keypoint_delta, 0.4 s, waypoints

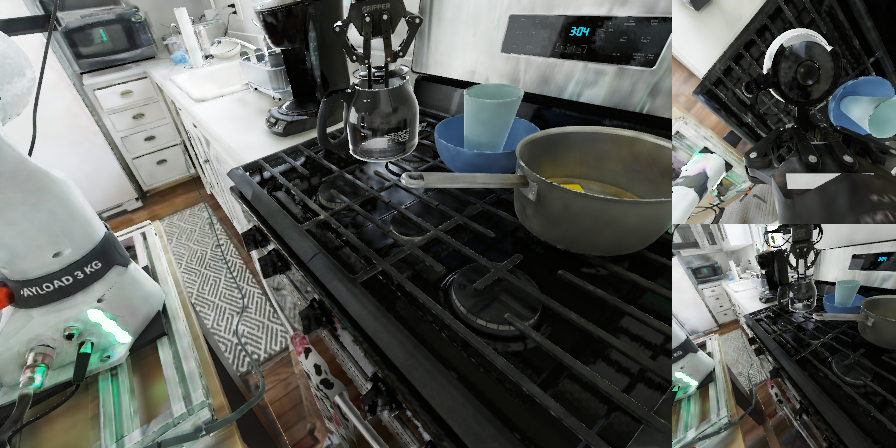R 51 154 574, -2 100 2, 99 2 -13, 23. Camera 356, -8 61 79, 99 13 0

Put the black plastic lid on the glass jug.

R500510509521501501475501507
